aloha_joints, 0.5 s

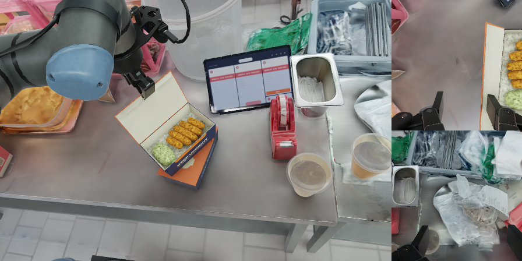R joints -73 -53 -112 -77 81 14, 367 -376 421, 49 -2 -87, -1 -100 2, 87. L joints -86 -77 -119 -63 100 44, 431 253 225, 16 19 -97, -62 -74 -25, 50. Camera 44 -42 689, 49 25 -84, 13 -97 -21
[-1.499, -1.352, -2.080, -1.102, 1.752, 0.775, 0.57, -1.278, -0.923, -1.950, -1.352, 1.412, 0.243, 1.00]

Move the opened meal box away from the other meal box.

[-1.504, -1.326, -2.005, -1.204, 1.751, 0.770, 0.58, -1.278, -0.923, -1.950, -1.352, 1.412, 0.243, 1.00]
